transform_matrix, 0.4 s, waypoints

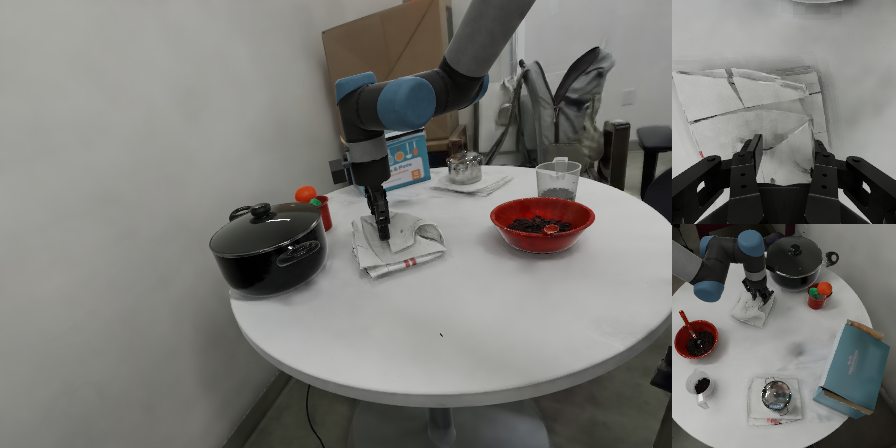R 692 20 56, 0 0 -100, 82 -58 0, 39. Camera 221 449 361, 76 -51 -40, -62 -75 -22
matrix: 0.576 0.817 -0.002 0.692 0.817 -0.576 0.000 0.020 -0.001 -0.001 -1.000 0.056; gripper: 0.039

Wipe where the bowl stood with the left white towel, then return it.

matrix: 0.576 0.818 -0.002 0.708 0.818 -0.576 0.000 0.000 -0.001 -0.001 -1.000 0.056
